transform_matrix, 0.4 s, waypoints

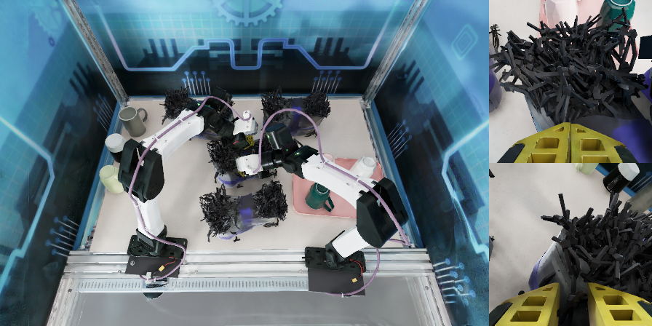R 241 33 183, 5 83 -55, 82 29 50, 18. L 331 4 194, -4 -77 -63, -100 5 0, 0. Camera -197 -9 963, 50 3 -86, 7 -100 0
right matrix: -0.571 0.820 0.045 0.241 0.477 0.287 0.831 0.033 0.668 0.496 -0.555 0.183; gripper: 0.018
left matrix: -0.035 -0.999 -0.035 0.331 -0.634 0.049 -0.772 0.004 0.773 -0.005 -0.635 0.194; gripper: 0.000

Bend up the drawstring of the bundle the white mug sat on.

right matrix: -0.545 0.835 0.070 0.245 0.510 0.264 0.819 0.030 0.665 0.482 -0.570 0.178; gripper: 0.019
left matrix: -0.019 -1.000 -0.025 0.329 -0.649 0.031 -0.761 0.010 0.761 0.001 -0.649 0.186
